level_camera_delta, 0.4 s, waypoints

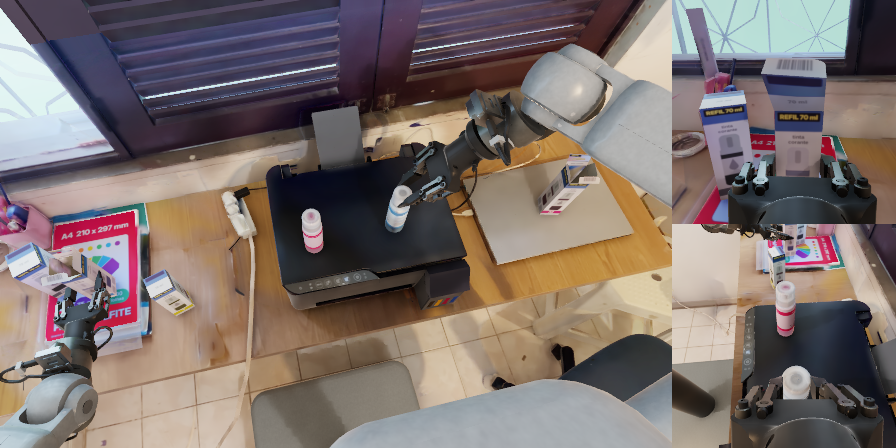R 116 661 373, -58 81 -8, -15 -1 99, 32. L -534 873 291, -29 33 90, 95 0 31, 49. Camera 985, 0 90 43, 100 0 0

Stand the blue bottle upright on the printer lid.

R501510500499500499490 L499513499500500500496
